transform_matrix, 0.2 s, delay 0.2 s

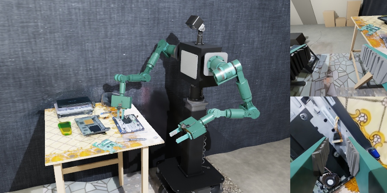R 543 -89 37, 16 20 -97, 77 -63 0, 26. L 364 478 125, 93 1 -36, 0 -100 -4, 80. Camera 991 1676 867, -32 -88 -34, -94 34 0
right matrix: 0.614 0.773 0.158 0.543 0.747 -0.634 0.199 -0.089 0.255 -0.004 -0.967 0.037; gripper: 0.026
left matrix: 0.364 -0.001 0.931 0.364 -0.034 -0.999 0.012 0.478 0.931 -0.037 -0.364 0.125; gripper: 0.080

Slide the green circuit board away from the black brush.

right matrix: 0.458 0.879 0.134 0.528 0.841 -0.478 0.255 -0.098 0.288 -0.004 -0.958 0.077; gripper: 0.052
left gripper: 0.079
